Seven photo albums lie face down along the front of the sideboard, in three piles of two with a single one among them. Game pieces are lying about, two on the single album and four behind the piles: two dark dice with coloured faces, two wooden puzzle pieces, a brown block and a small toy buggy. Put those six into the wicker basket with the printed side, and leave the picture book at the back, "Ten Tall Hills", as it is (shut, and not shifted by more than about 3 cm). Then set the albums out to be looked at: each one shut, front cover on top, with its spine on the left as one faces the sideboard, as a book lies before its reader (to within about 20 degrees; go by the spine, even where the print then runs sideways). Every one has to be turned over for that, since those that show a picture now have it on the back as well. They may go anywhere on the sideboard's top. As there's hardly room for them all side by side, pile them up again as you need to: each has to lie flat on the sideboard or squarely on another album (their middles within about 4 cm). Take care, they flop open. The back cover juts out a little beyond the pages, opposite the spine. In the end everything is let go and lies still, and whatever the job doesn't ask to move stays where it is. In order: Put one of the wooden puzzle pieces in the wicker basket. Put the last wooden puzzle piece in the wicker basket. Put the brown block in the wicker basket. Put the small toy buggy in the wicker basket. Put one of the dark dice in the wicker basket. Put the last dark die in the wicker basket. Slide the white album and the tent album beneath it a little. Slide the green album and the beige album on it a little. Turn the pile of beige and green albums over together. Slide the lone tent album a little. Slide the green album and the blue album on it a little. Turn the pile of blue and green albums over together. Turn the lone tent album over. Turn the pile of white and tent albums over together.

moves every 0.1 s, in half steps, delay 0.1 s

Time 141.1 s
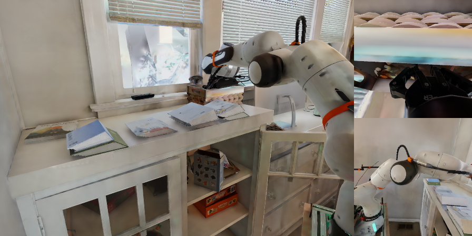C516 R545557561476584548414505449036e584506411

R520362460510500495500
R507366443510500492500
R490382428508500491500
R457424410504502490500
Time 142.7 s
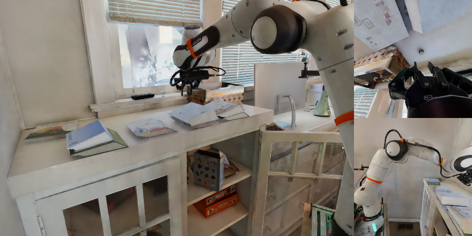C516 R510547518494589545401499489044e570483383

R475544510490554496500
R484520518496536495500
R492504524501522494500
R497494524501514494500
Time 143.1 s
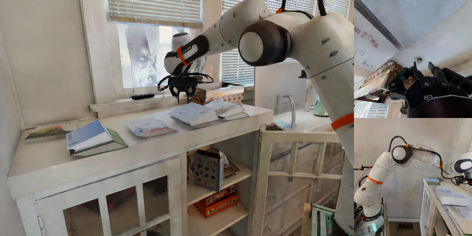C516 R506555516503592539401498512045e564489385

R500492519501510494500
R498492515501508494500
R498494515503506495500
R494492517505504496500
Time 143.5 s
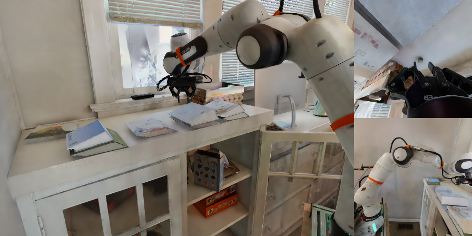C516 R507556516505592538401499515045e563490386

R491486515
R491480511
R494480506
R498486503
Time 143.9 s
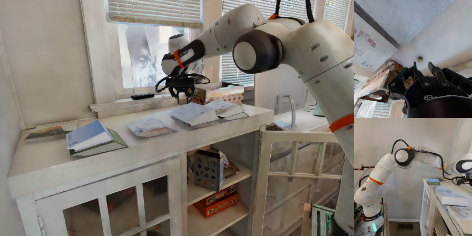C516 R506556518507591540401500517045e562492388

R502492501
hold
R502502497
R502502497
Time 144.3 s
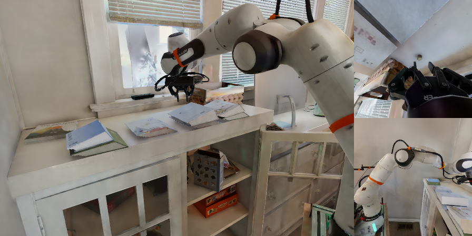C516 R506554519507591541401500517045e562493388

R502504497
R502504497
R502504497
R502502497
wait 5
R501514506499502502500
R503530511499504502500
R505556522499508502500
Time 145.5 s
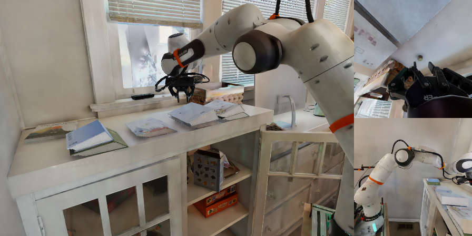C516 R506555519508591540402501517045e561493388

R505574534501510503500
R501576540501508503500
R496570540502506504500
R492546532
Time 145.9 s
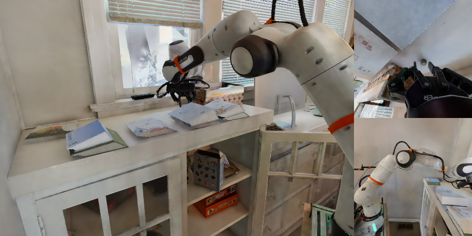C516 R509564520511592539402502521045e561495389

R484522526
R483508520501500506500
R482500517501500506500
R482502517501500506460
